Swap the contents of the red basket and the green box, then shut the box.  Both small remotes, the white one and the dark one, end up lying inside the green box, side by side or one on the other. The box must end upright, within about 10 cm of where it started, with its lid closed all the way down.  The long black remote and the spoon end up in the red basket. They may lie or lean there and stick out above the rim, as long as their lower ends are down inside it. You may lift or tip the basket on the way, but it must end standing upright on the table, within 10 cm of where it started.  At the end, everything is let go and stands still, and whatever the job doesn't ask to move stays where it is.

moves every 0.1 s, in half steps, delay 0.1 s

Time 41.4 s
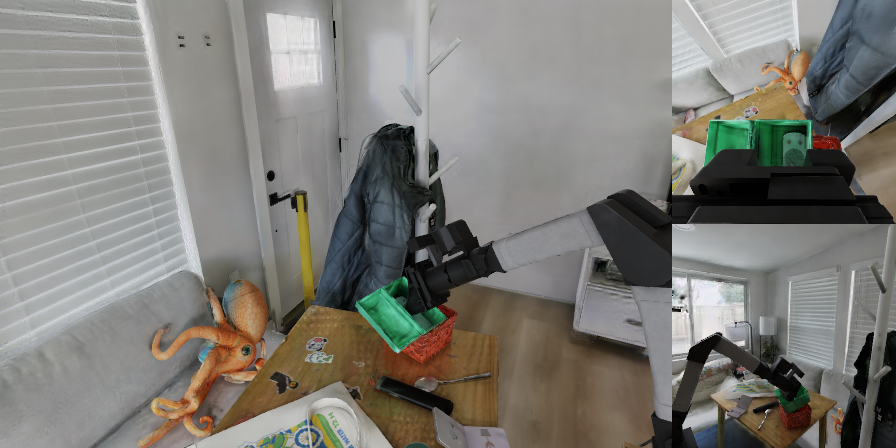C521 R530635443433556548567519572019

R484454531548502535500
R486460529546502533500
R489462523538502528500
R493466518531502522500
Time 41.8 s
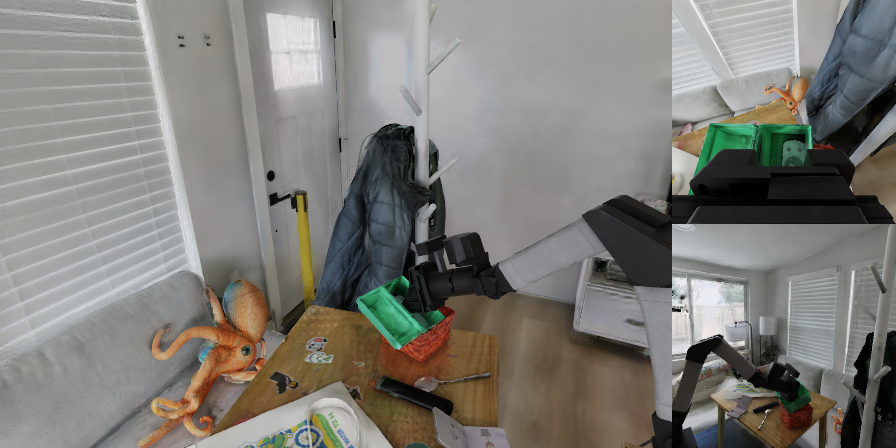C521 R528633446427537557565514575019

R497472514523502517500
R499482510515502511500
R502494504508502505500
R506504502504502504500
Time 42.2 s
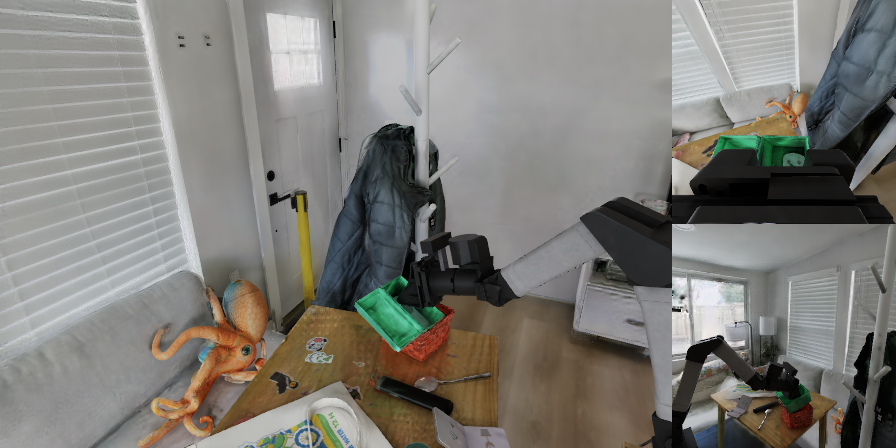C521 R527629448425528559564512576019

R506506500
R506508500
R504504500
hold
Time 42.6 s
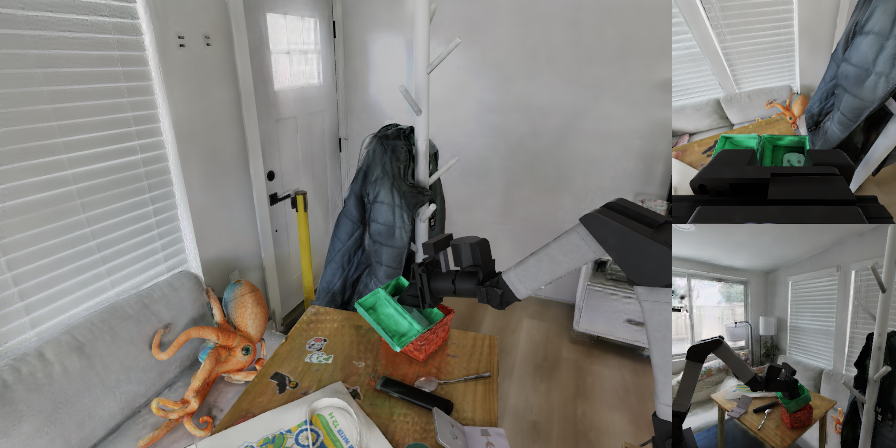C521 R527629447424526560564512576019

hold
R502504500
R502504500
R500504500
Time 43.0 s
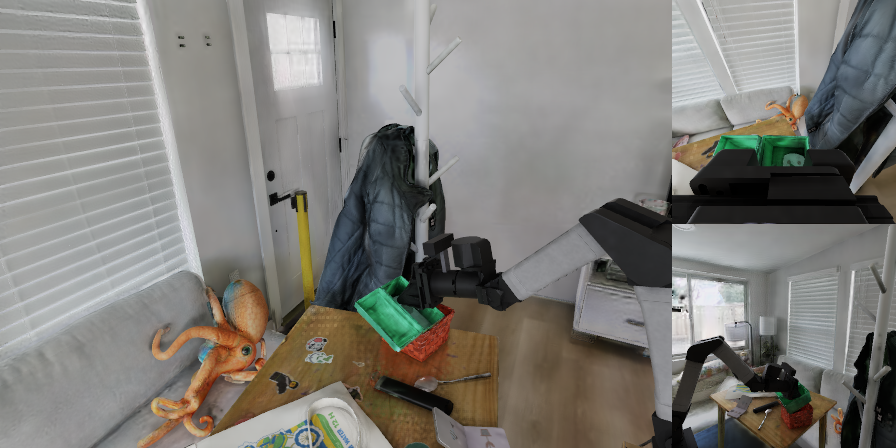C521 R527629447424526560564512576019

R500504500
R500504500
R500506504498504492500
R500508506497508486500
R500510508497512482500
R496508508497512478500
R495504510497512476500
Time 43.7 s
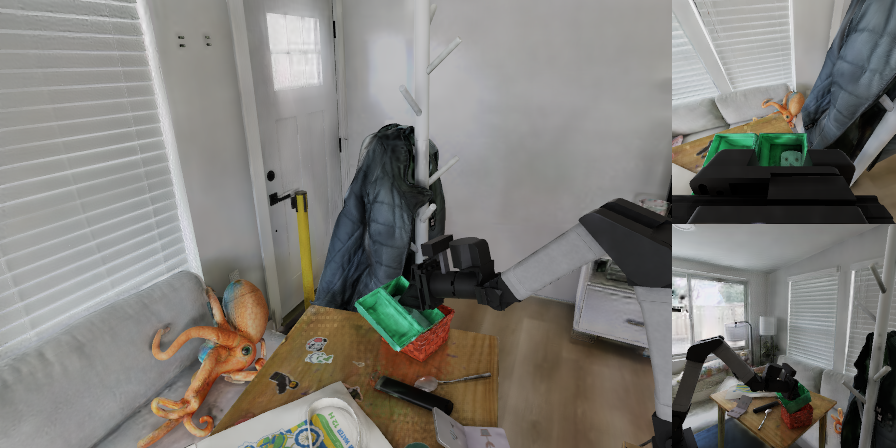C521 R528630448429530563568510572019

R497504512498512474500
R499506512499510480500
R502510508499506484500
R502512506497502486522
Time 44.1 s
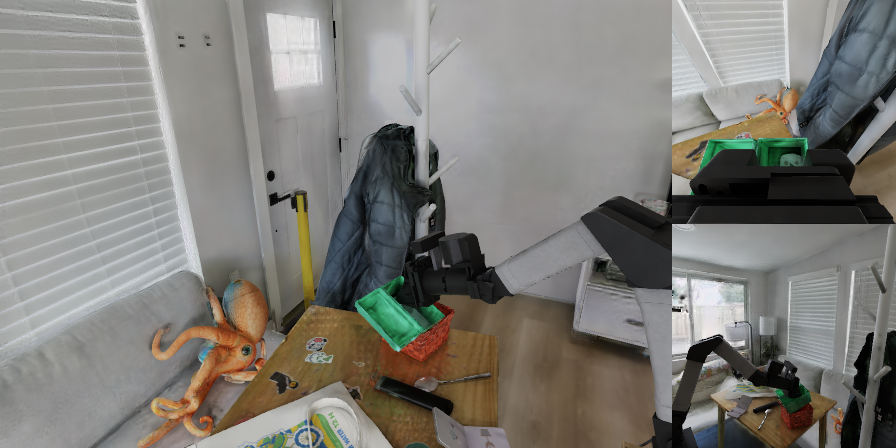C521 R527630449434535567572506569019

R500510504497500488522
R498506504499500490513
R496504504500500492506
R498506504500500494506
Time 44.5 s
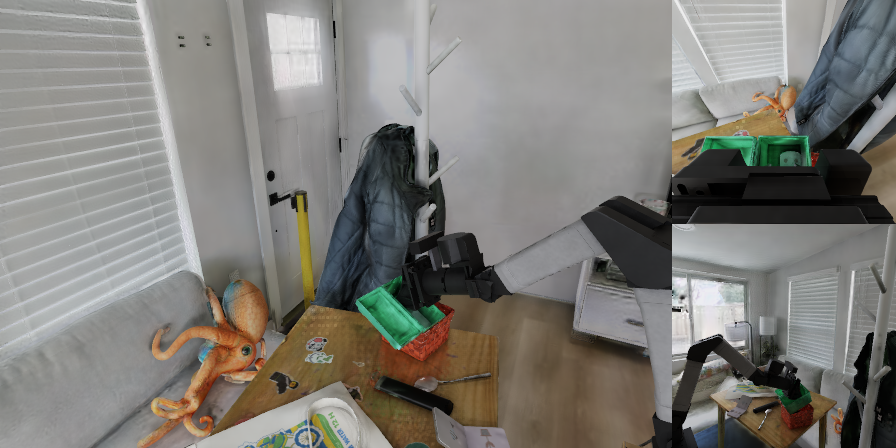C521 R527630449435537567573505568036

R498506502500500496505
R500506500500500498505
R500506498500500498505
R500506500500500498505
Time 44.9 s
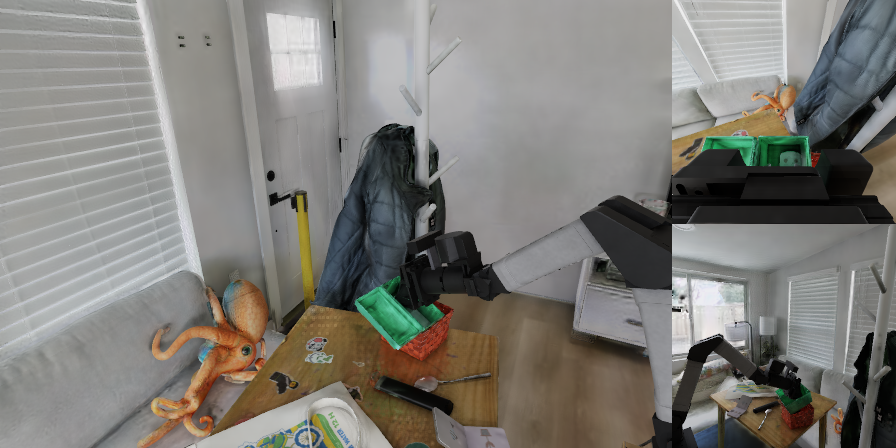C521 R527630450436537567573503568037

R500506500500498498505
R500506500500500498505
R500506498498500498505
R502506498498500498505
R502506498498500498505
R502506498498500498505
R502506498498500498505
R502506498498498498505
R502506498498500498505
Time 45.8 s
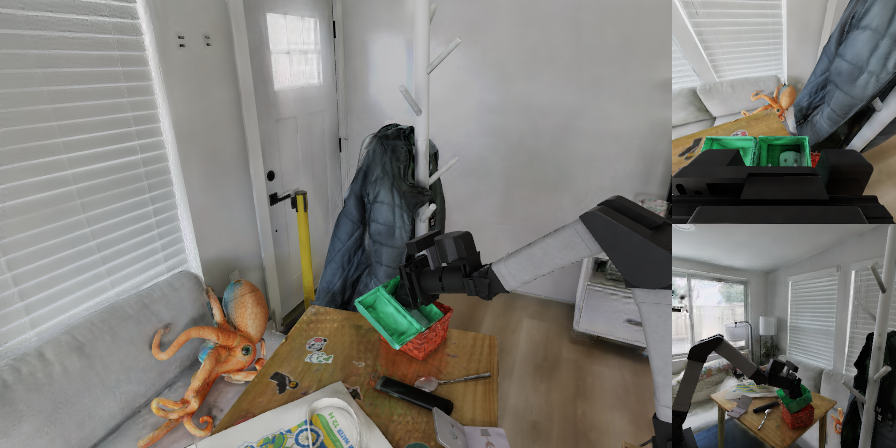C521 R527630450436537567573503568037

R500504498498500500505
R502504498500500500505
R502504498500500500505
R500504498500500500505
R502504498500500500505
R500504498500500500505
R500504498500500500505
R502504498500500500505
R502504498500500500505
R502504498500500500505
R502504498500500500505
R500504498500500500505
R502504498500500500505
R502504498500500500510
R502504498498500500511
R502504498498500498510
R502504498498500498510
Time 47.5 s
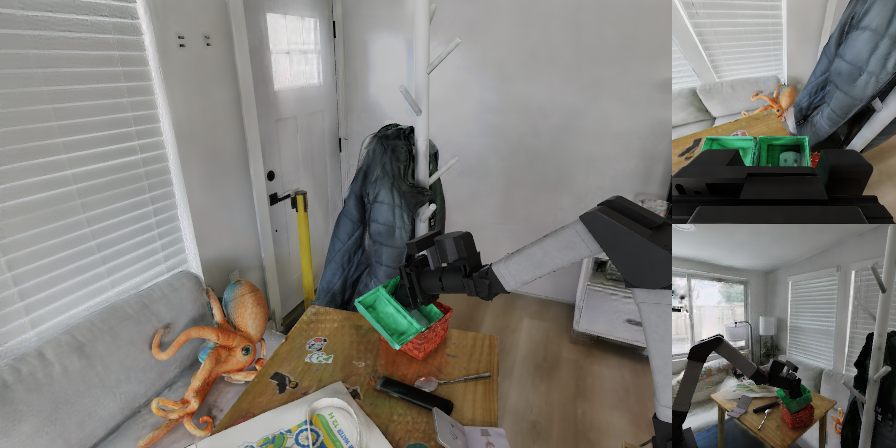C521 R527630450436537567573503568038

R500504498498500498510
R500504498498500498510
R500504498498500498510
R502462498494500494510
R502420498491500489510
R502424496485502481510
R498426498485502481509
R492430500485500481509
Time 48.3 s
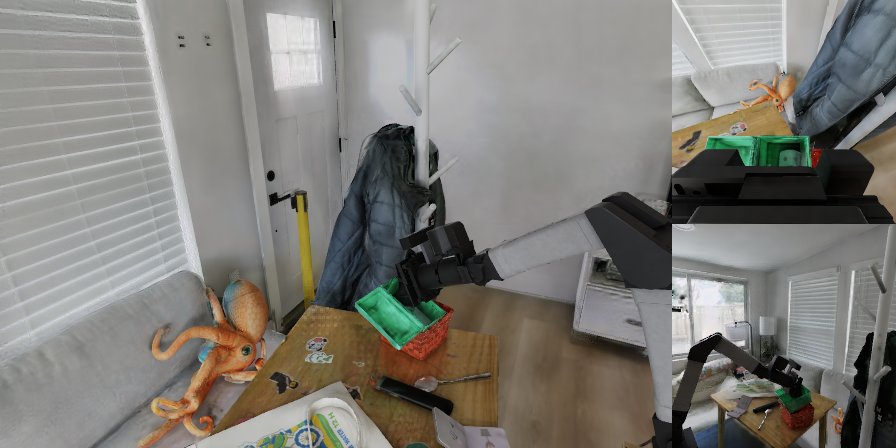C521 R528629448441552562573501568041

R486438505481498479507
R486448503477496477500
R492458495470496474500
R501468488479498481500
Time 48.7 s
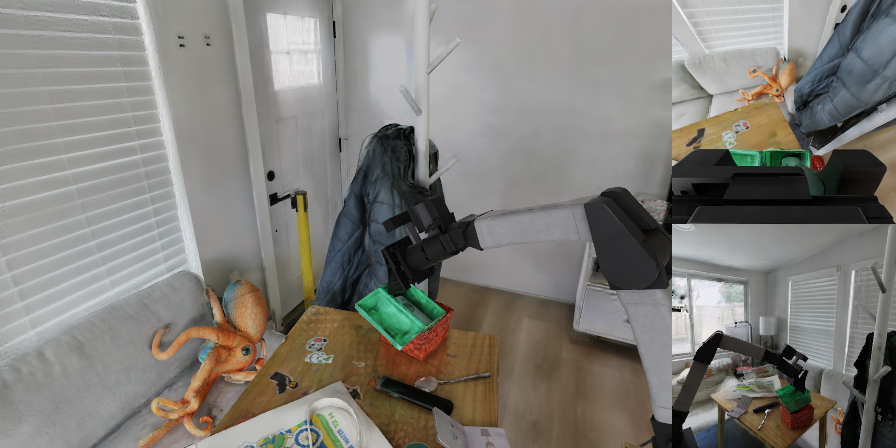C521 R525623450448566555572500569049

R503470486487498491500
R505474486
R496466498
R487456509507500510500
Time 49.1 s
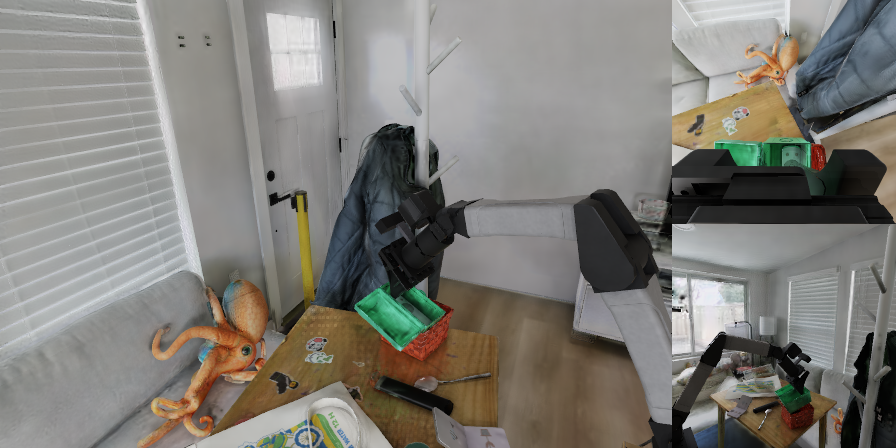C521 R527625447454574548572500570049

R483450513511500511500
R483452515511500511500
R485462513509500511500
R489472509507500510500
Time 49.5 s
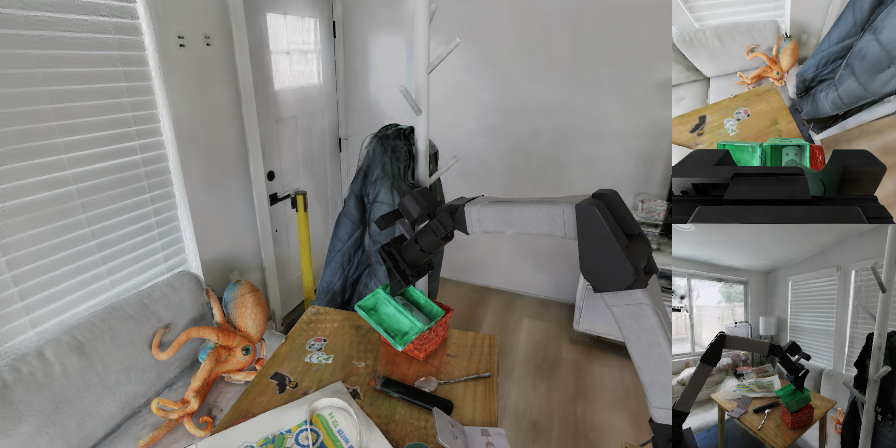C521 R526622448453573549572500570048

R492480506504500508500
R494482506504500506500
R494482506504500506500
R496484504504500506500
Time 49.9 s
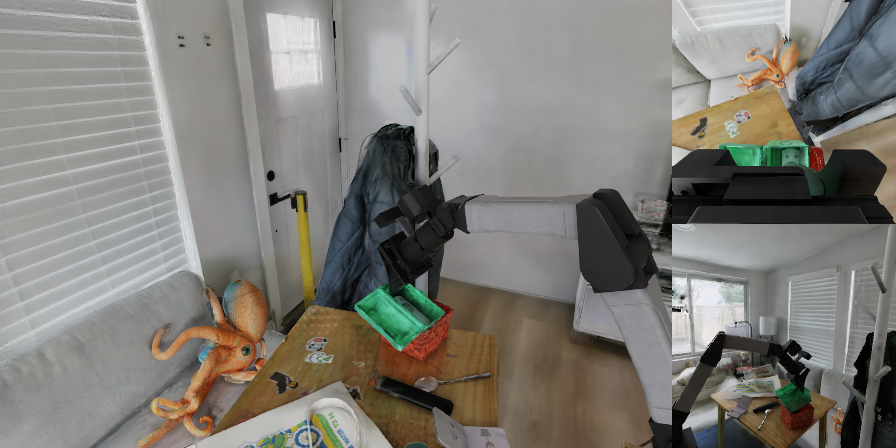C521 R526621448452572550572500570048

R496484504
R498488502
R502490500
R502492498
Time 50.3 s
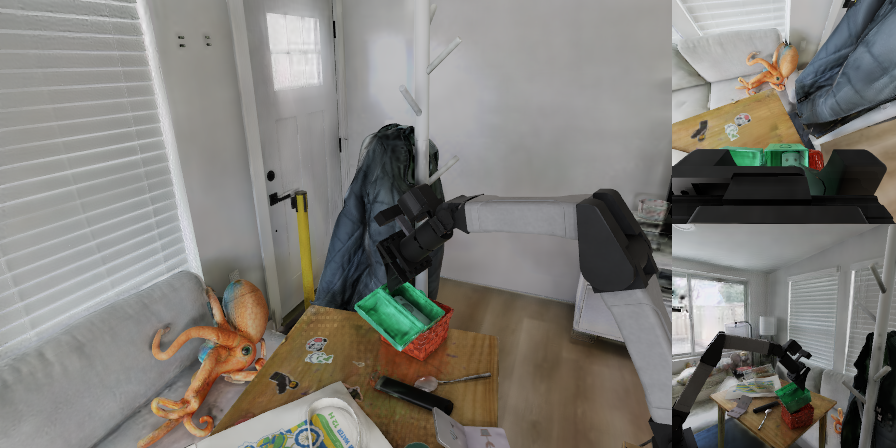C521 R525620449451571551572499570048

R502494496
R502494496
R504494498
R504494498
R502496496
hold
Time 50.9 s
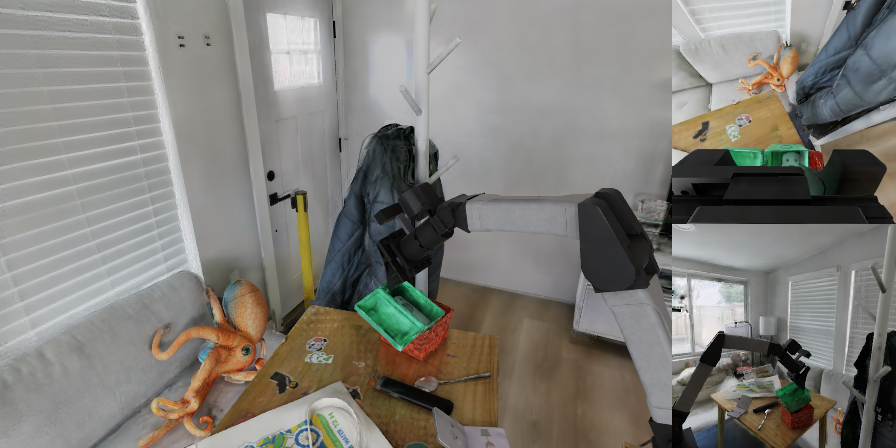C521 R525619449450570551571500570048

R502506498
R504508500
R502508498
R502508498
R510484499502500500500
R520458503504500504500
R536460506513500509500
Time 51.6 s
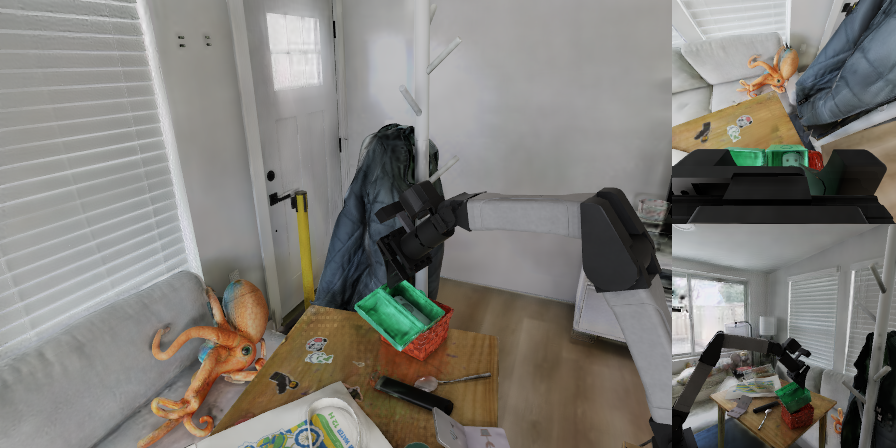C521 R525618449450569551571500570048

R555466509519500515500
R565484516523500517500
R558492529527500518500
R536502532531498520500
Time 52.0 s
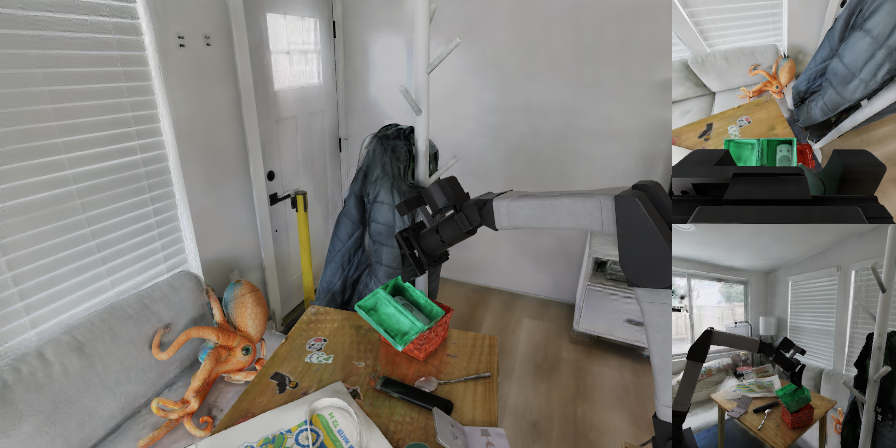C521 R534614447446563556573501569048

R522508525531496520500
R507510520531494520500
R501508520529494520500
R493534524525496514500
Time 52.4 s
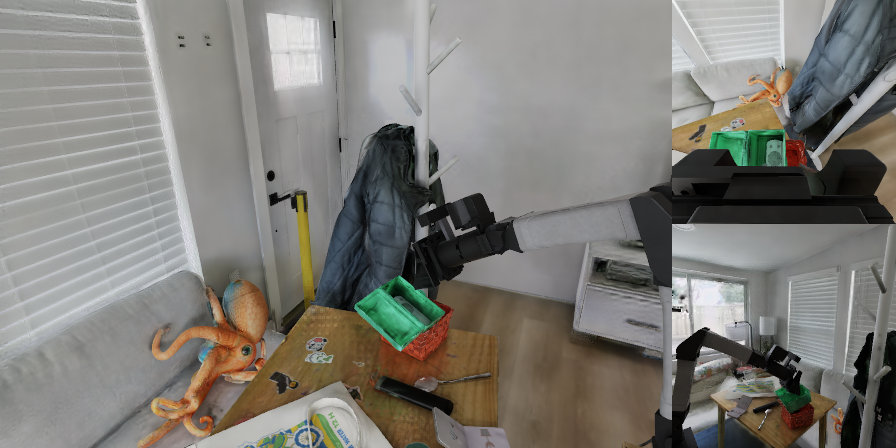C521 R539620448440551562572502569048

R490564527521498511500
R488564527516498505500
R486562527510498501500
R486558527
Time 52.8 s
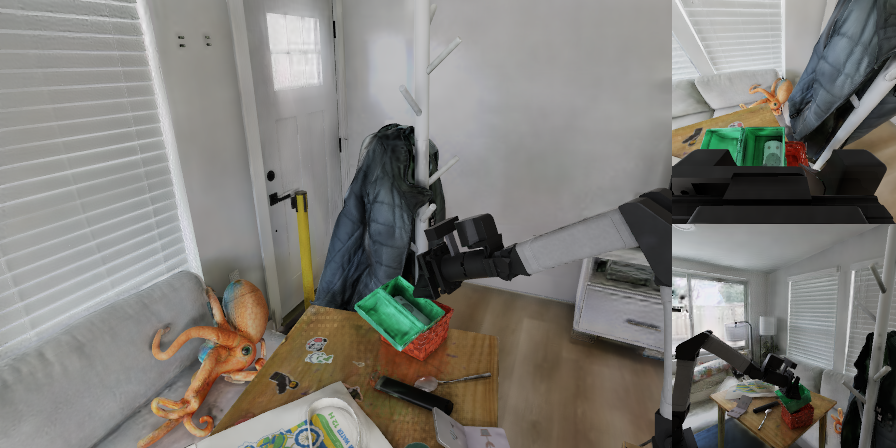C521 R538626450437542565572500569048

R489558521
R491556515
R493554512498498492500
R496554508496498492500
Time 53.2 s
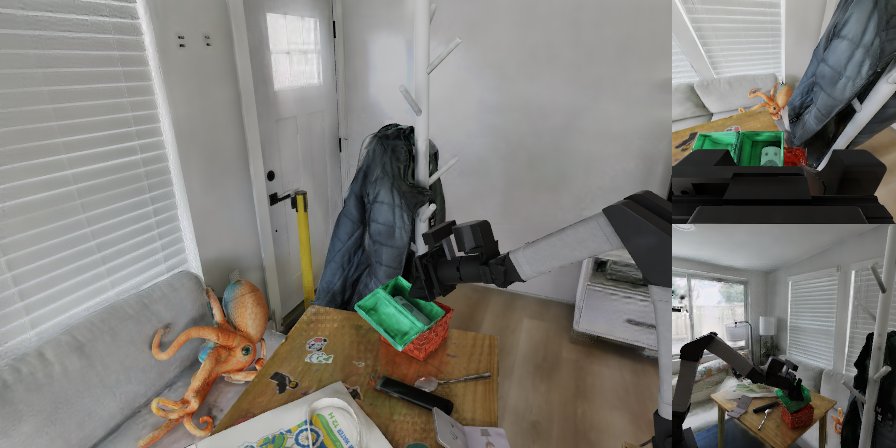C521 R537627452436539566572500569048

R498552506496498492500
R498548506496498492500
R498546506496498492500
R498550504495498490500
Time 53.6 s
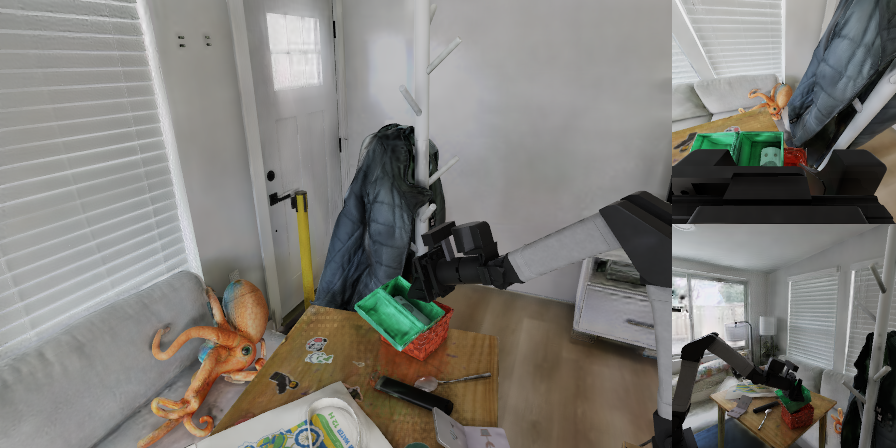C521 R536628452436539566572500569048

R500544502496500492500
R500526502498500494500
R502506502
R502496502
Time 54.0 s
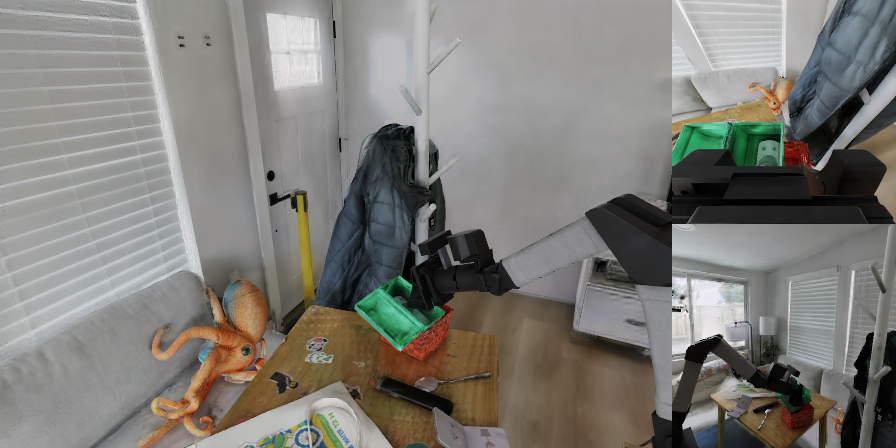C521 R536633452437543565572499570048

R502496502
R502498502
hold
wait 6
R500498500500500500460
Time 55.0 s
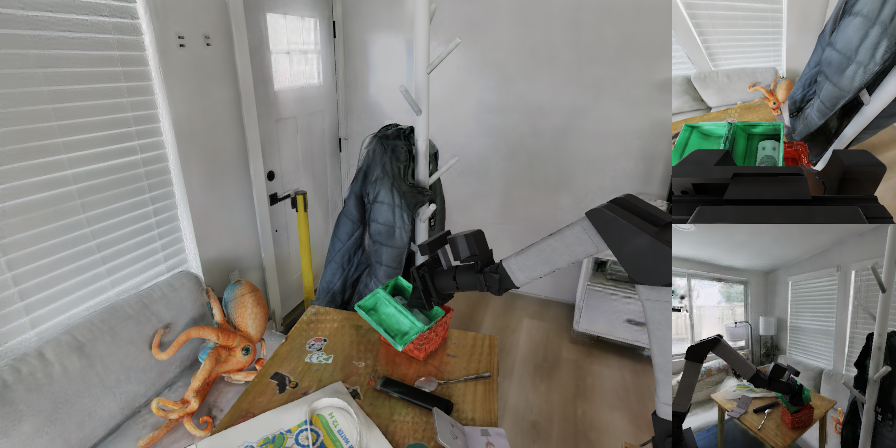C521 R536634452437543565571499570048

R500498500500500500460
R500498502500500500466
R500498500500500500487
hold
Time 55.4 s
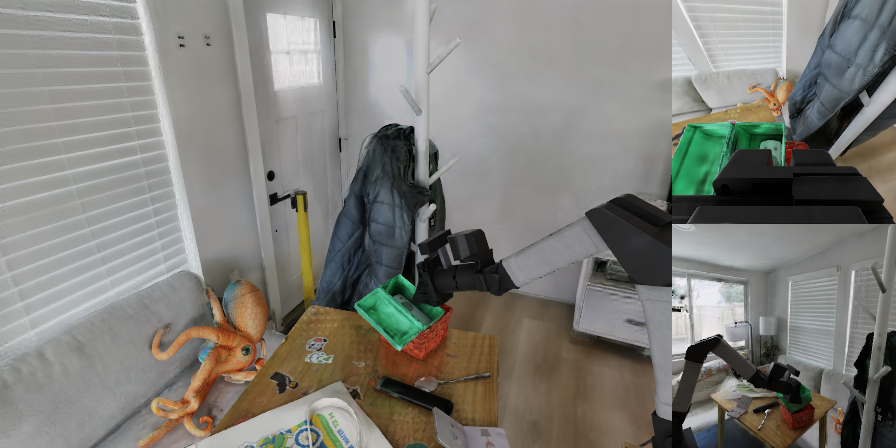C521 R536633453437542565571499570002

hold
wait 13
R502490500
R502476500
R502460500
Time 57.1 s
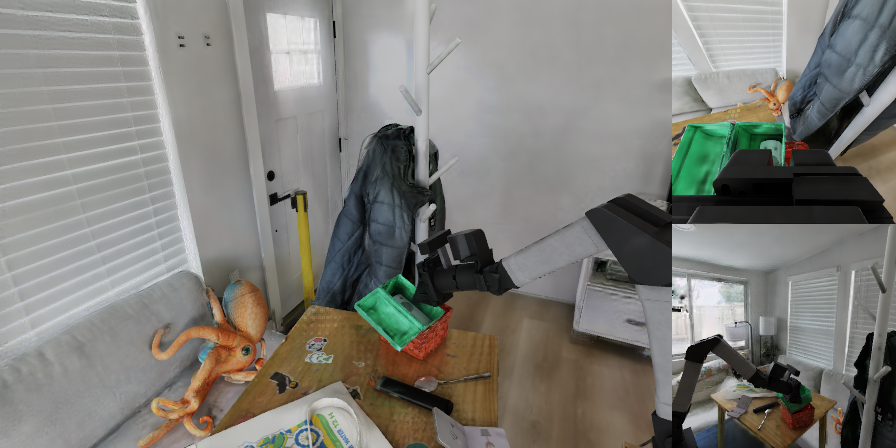C521 R536633453437542565571499570002

R500446498498500500499
R500442500496500496499
R496438504496500496499
R494448506494500496499
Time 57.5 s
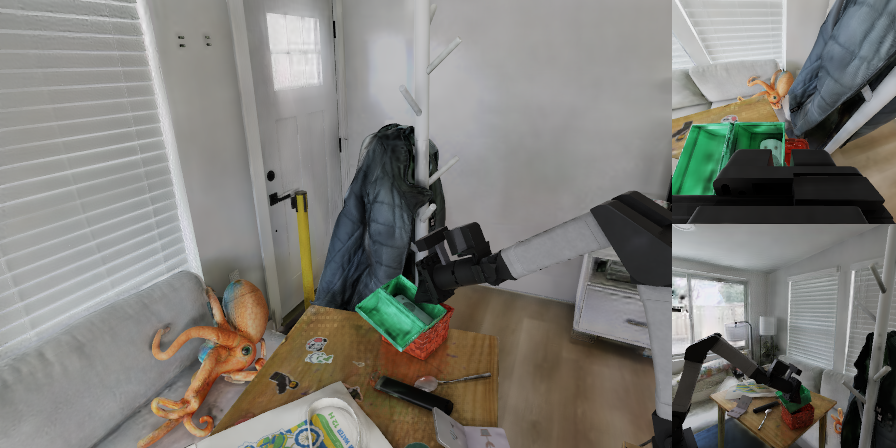C521 R537632451440552561571500570001

R493458510494500496499
R491464511
R487470513
R487476513506498506499
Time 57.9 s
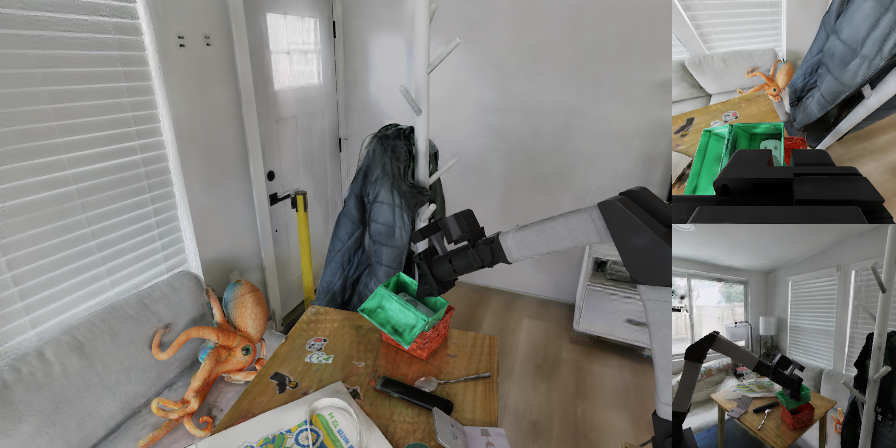C521 R538630451443558558572500570001

R485476517506498508499
R483472519509498509499
R479470519511498511499
R481472519511500511499
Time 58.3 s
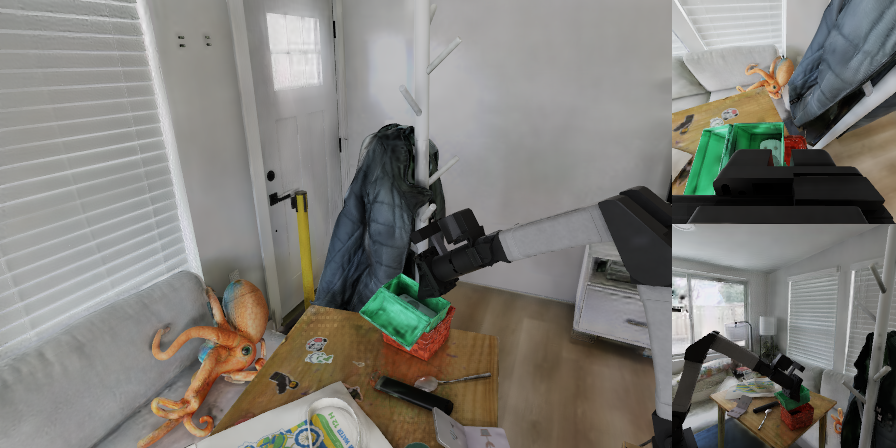C521 R539630451444559558571500570001

R483478517509500509499
R485480517509500509499
R487482513506500508499
R490490507504500506499
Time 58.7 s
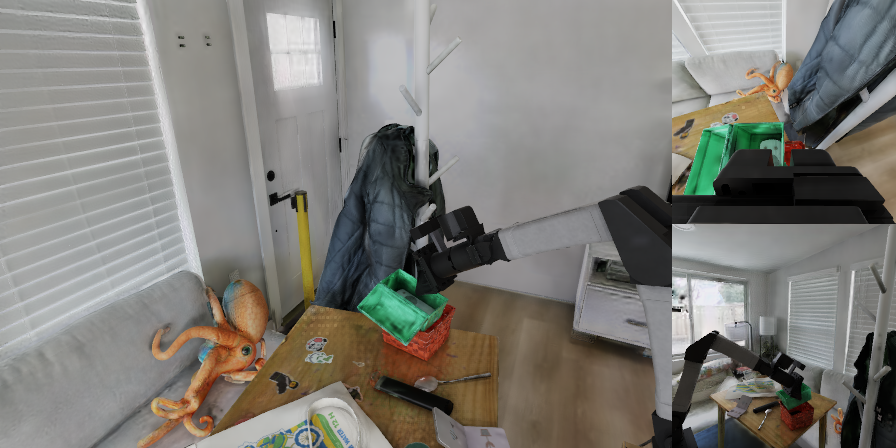C521 R537627453442555560571499570001

R494498502
R498504500
R500506498
R500506496
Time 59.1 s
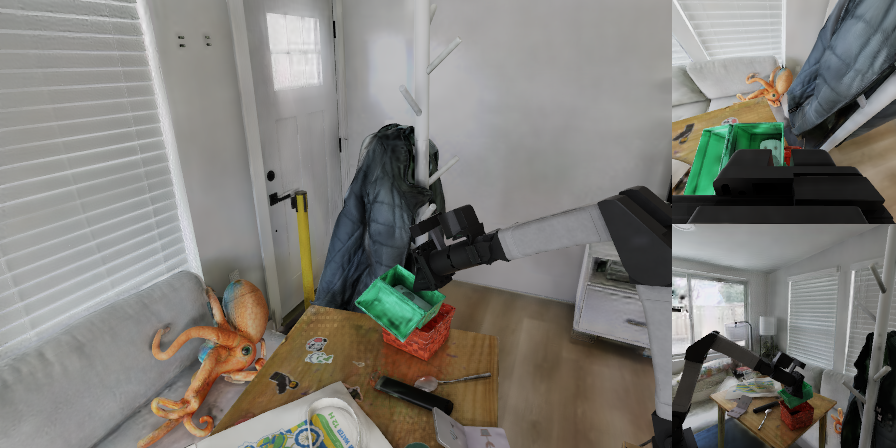C521 R536626454441554561572499570001

R500504494
R500502496
R500502496
R502502496
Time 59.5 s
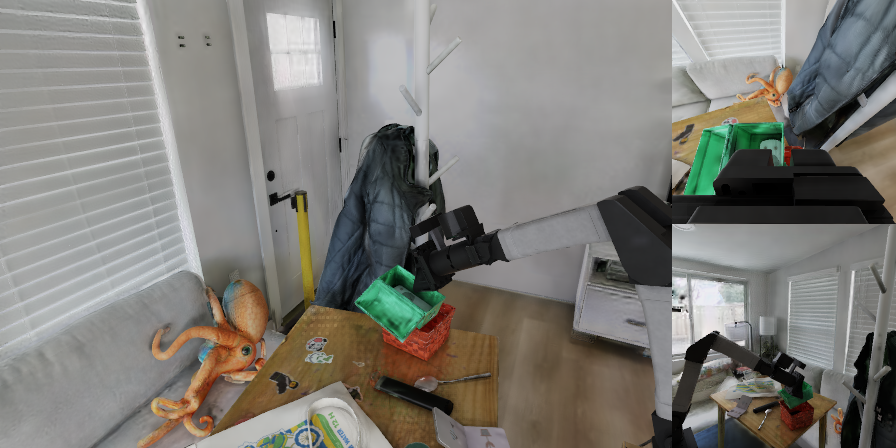C521 R536627453441554561572500570001

R502502496
R502502496
R502502496
R502502496
R502502496
R502502496
R500496496496498496499
R498488496492498493499
R490470495485496485499
R484454495479494477499
R467464482479490477499
R456490461478484475499
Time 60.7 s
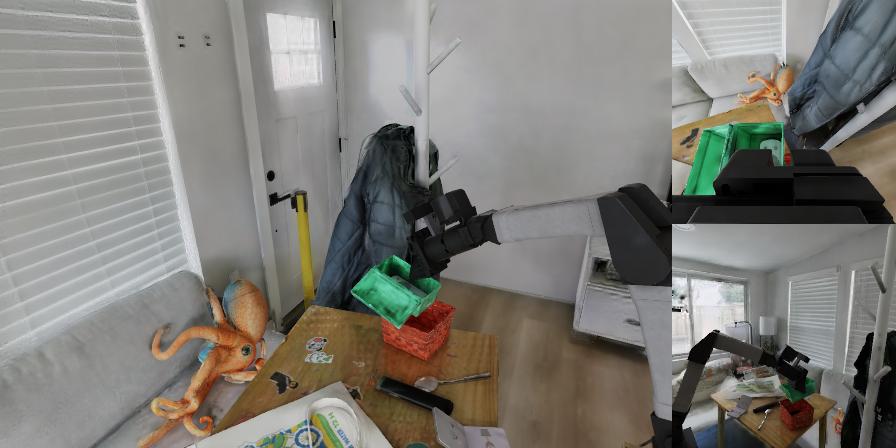C521 R532615457442557558571501571001

R438528438478480475499
R426552430480478475499
R418554435485478477499
R416542445489480483499
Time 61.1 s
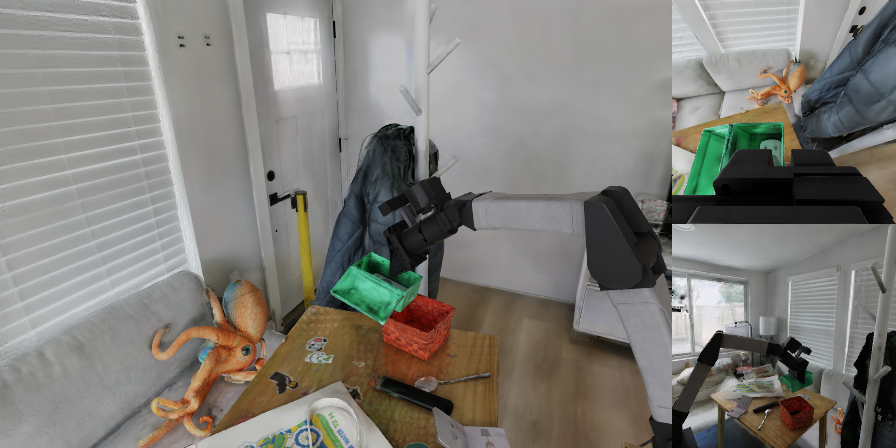C521 R520616449440563548563502577001

R420532467495484486499
R425530485499486490499
R430542504502490492499
R437558514502492492499
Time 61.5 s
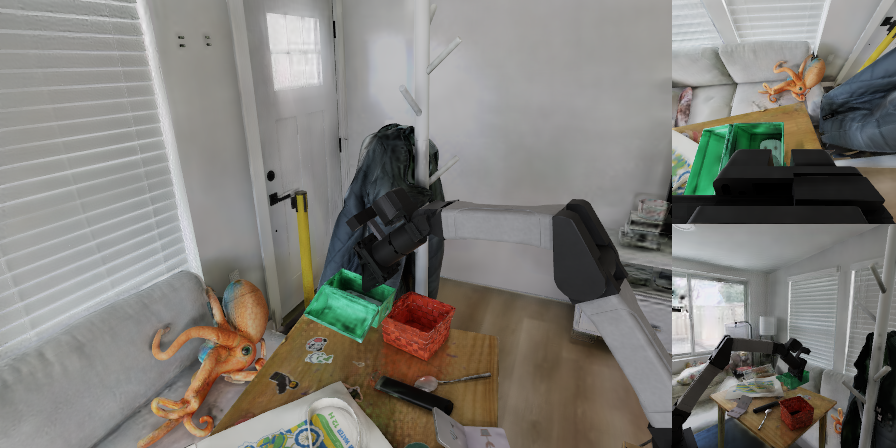C521 R503620444436566540554502584001

R449572519499494490499
R457580519499494488499
R467582516497496488499
R473580514499496488499
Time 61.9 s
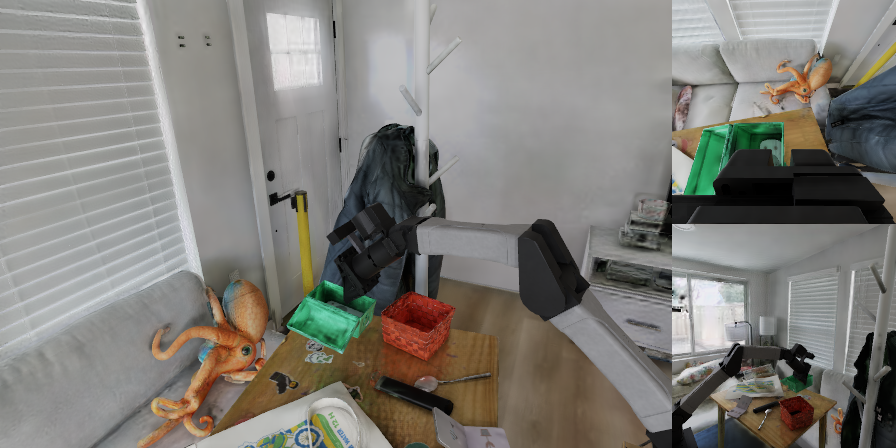C521 R494631449436567538553502585001

R483572509499496488499
R488566505499496488499
R494558502499498488499
R496554500499498488499
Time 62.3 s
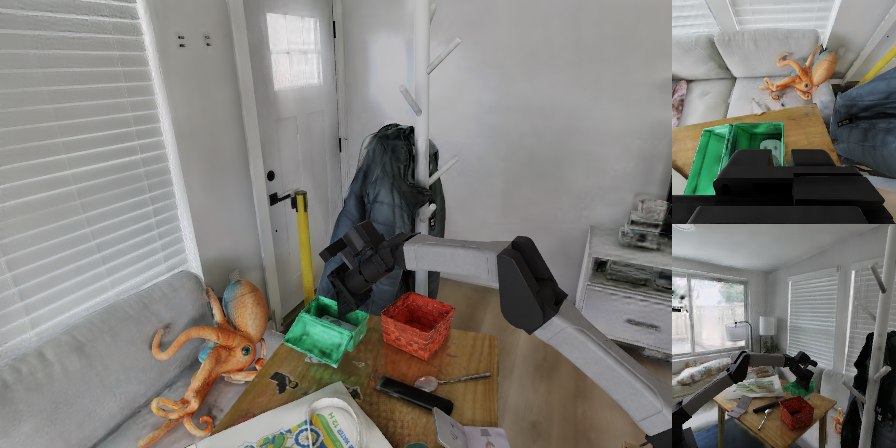C521 R491642450438569536552503585001

R500550498499498490499
R502548496501498490499
R504542496502498492499
R502542496502498492499
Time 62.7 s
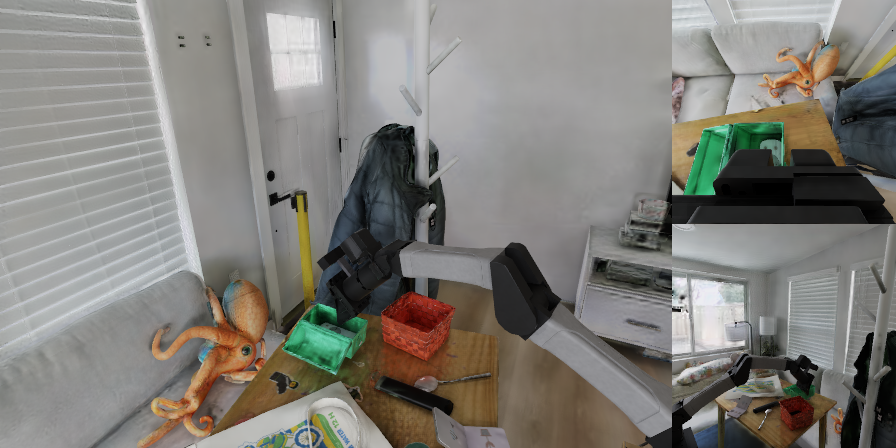C521 R491646451438570536552503585001

R504536496502498492499
R500528498504498494499
R500526498504498494499
R502528498504498494499
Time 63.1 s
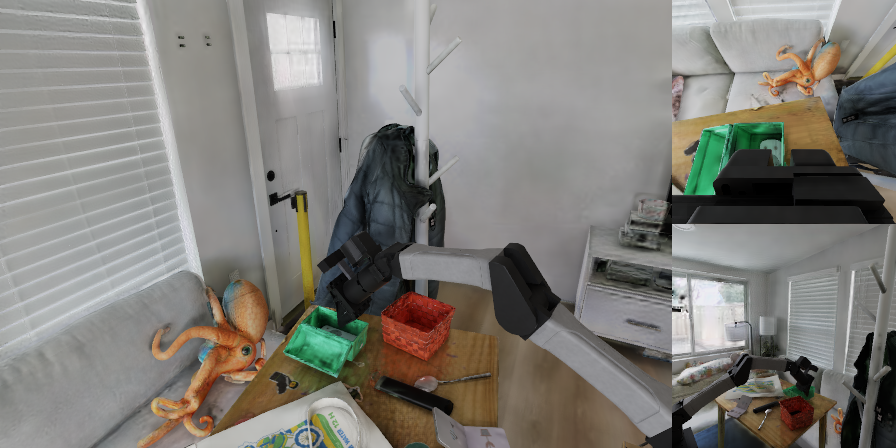C521 R491647451439571535552503585001

R502526496504498494499
R502526496504498494499
R502518498504498494499
R498506502
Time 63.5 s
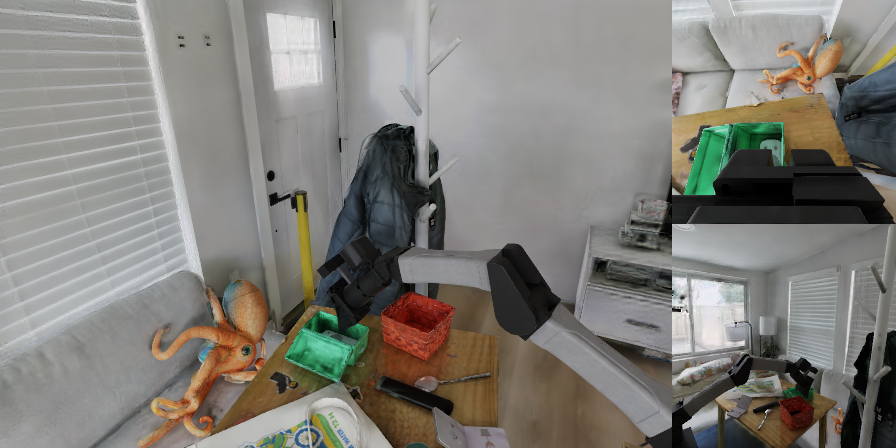C521 R491650449439572534551502586001

R500502504
R502502504
R502504504
R502504504
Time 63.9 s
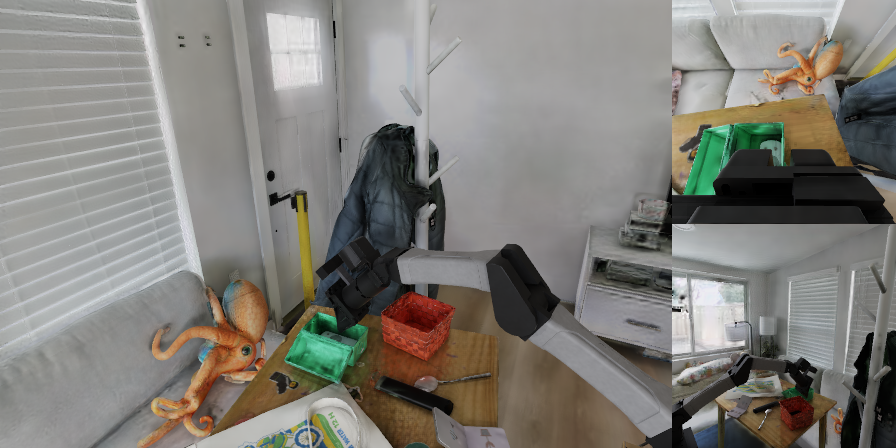C521 R491650450440571535551501586001

R502504502
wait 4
R502504500
R500502500498500500523
R500504500498500500523
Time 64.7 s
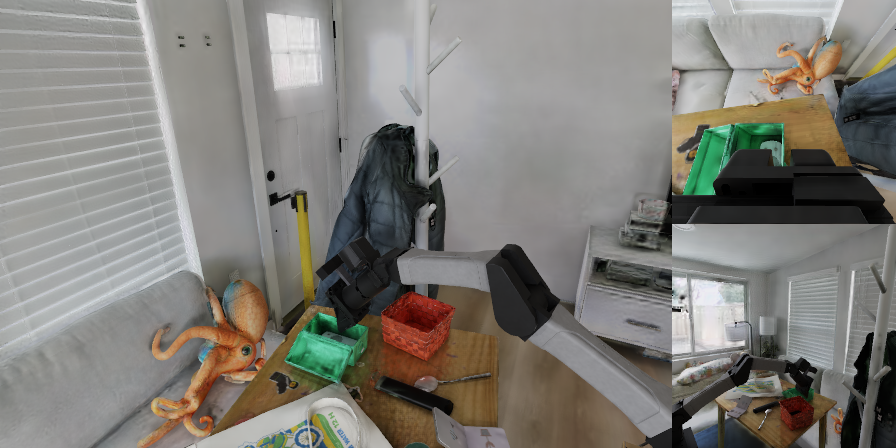C521 R491650450440572536551500586004

R500502500498500500520
hold
R500494500
R502494500
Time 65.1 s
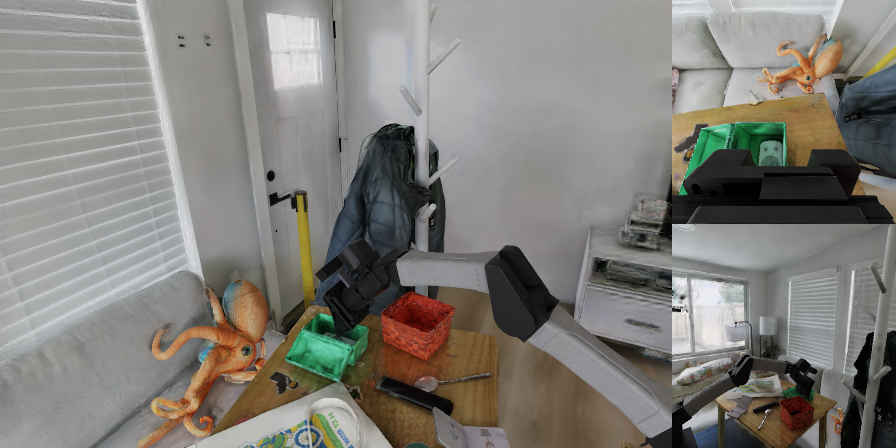C521 R491651450440572535551500586024

R502496500
hold
hold
hold
R504442496502500502500
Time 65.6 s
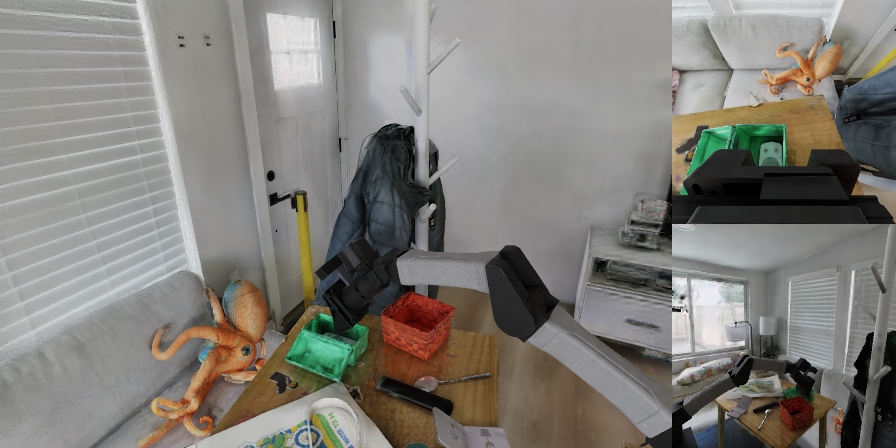C521 R490650450440571536551500586024

R506384496504500506500
R506352496509500515500
R506342498515500523500
R535366480505498510520
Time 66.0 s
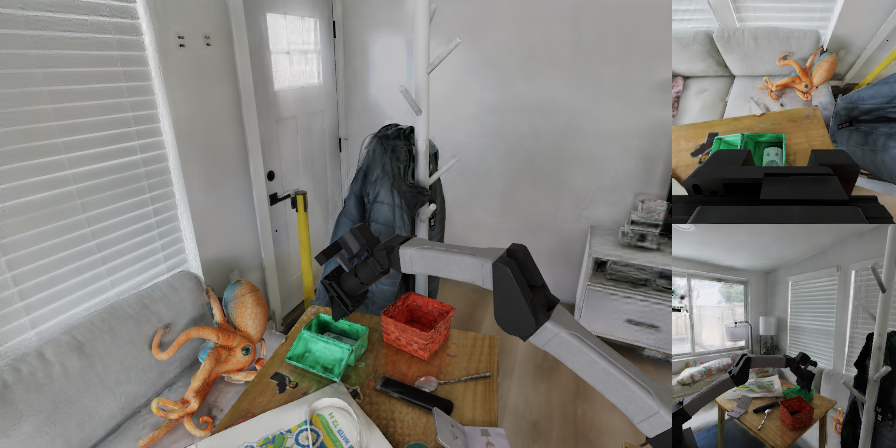C521 R490639451438568538551499586024

R553370475498498500520
R584372471494500496510
R616376463490502495500
R644438465469508484500
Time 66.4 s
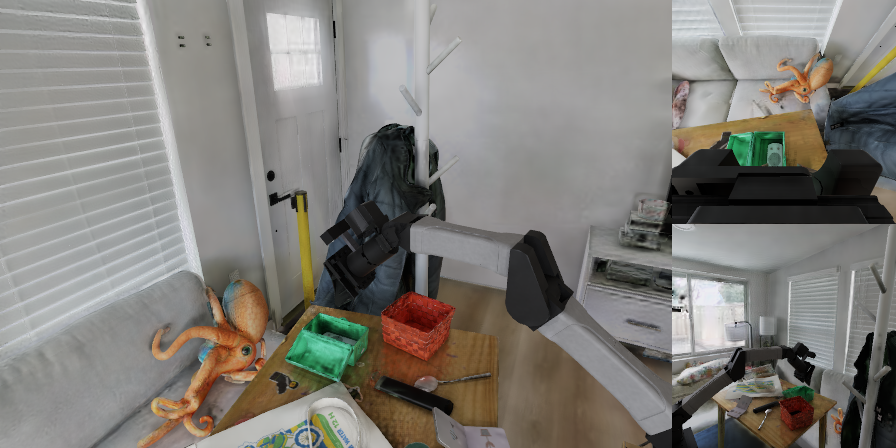C521 R498625448439570537552500585043

R653494473450514477500
R647532479441518480500
R647552473431522480500
R610570465439518484500
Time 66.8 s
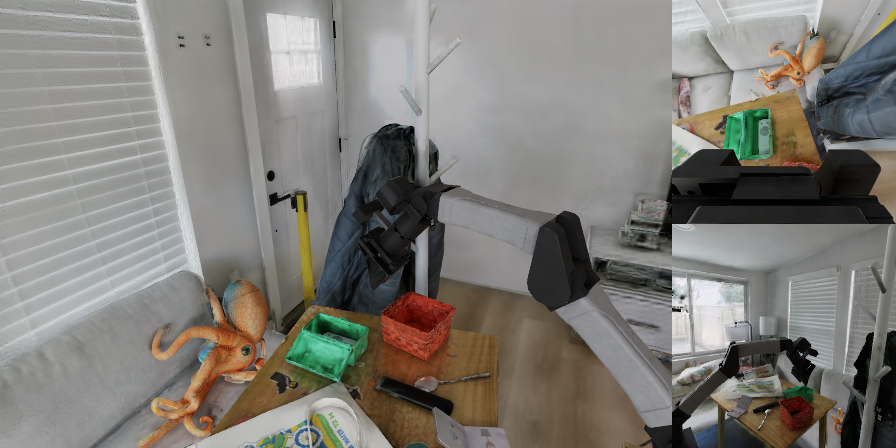C521 R520621449448580529561512578043

R570576462449512485500
R530566460463504490500
R508562459471500492500
R500546464478498495500
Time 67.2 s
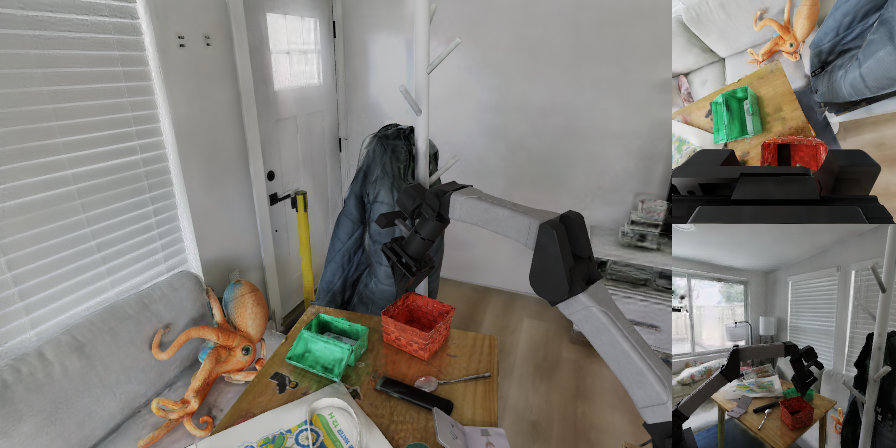C521 R530628449454587519567520572043

R500532470482498497500
R498524472486498499500
R498522474486498499500
R499522476488500497500
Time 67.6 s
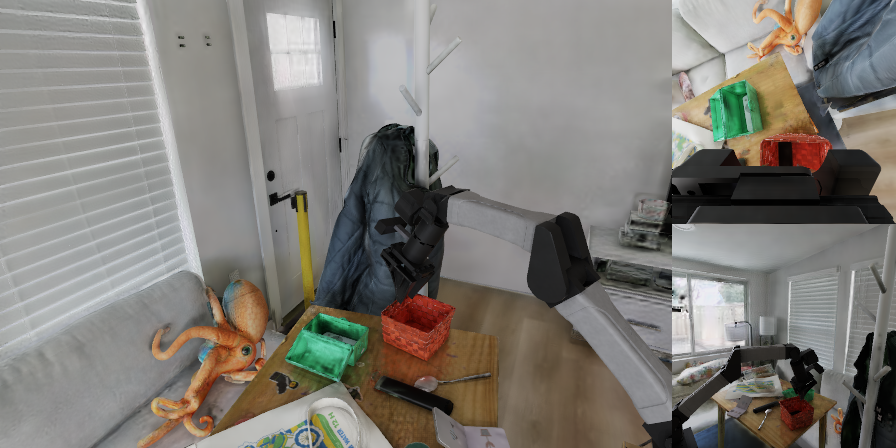C521 R530630448454587517567521571043

R499518476488500499500
R499518478490500499500
R501514484492498498500
R500502492
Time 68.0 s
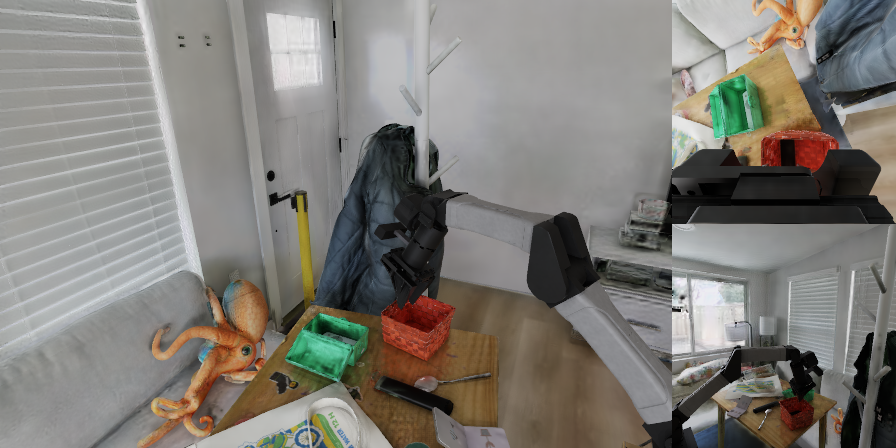C521 R530633446455589513567524570043

R496492500
R498492504
R498492504
R498492504
R498492504
R498492504
R498494504
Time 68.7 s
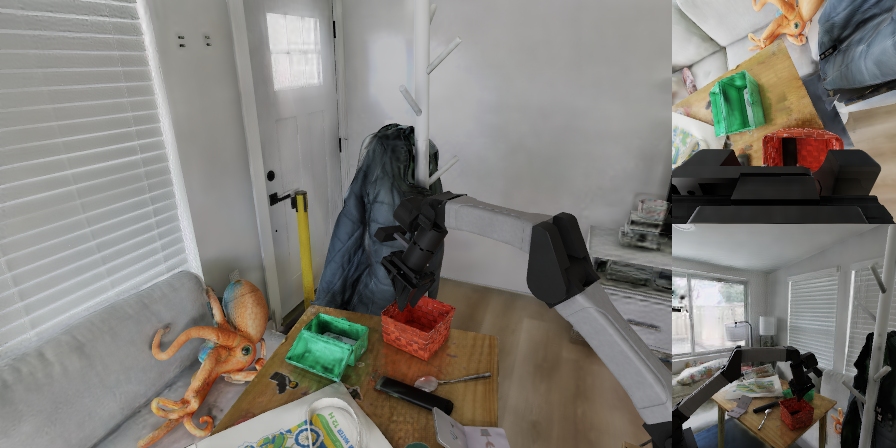C521 R530633445455589511567525570043

R498496504
R500498502
hold
hold
